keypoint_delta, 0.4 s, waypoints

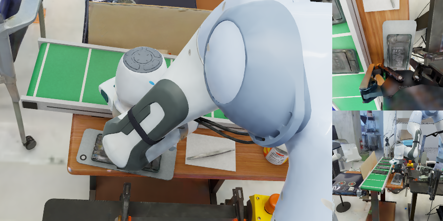R 39 879 472, 0 100 1, -13 1 -99, 88. Camera 893, 13 82 56, 99 -15 0

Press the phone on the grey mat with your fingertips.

R502486497502502499501500499
